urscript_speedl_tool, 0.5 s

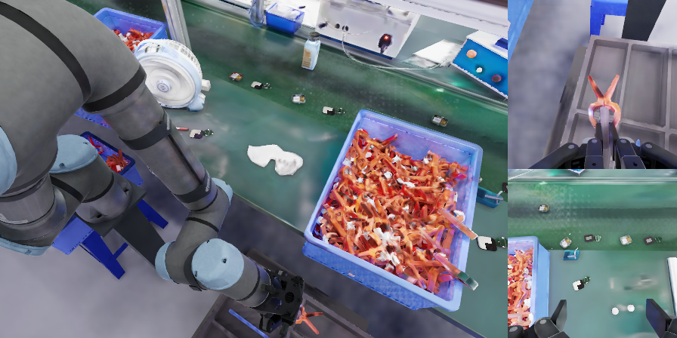R 630 289 143, 25 89 39, 85 -1 -53, 88. L 83 729 99, 48 87 -11, -34 7 -94, 12. Camera 698, 0 82 57, 100 0 0

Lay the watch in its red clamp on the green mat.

speedl(in_tool([0.000, 0.000, 0.000, 0.00, 0.00, 0.00]), a=5) # right
rq_move(0) # right
speedl(in_tool([-0.082, -0.024, -0.170, 0.00, 0.00, 0.00]), a=5) # left
rq_move(255) # left
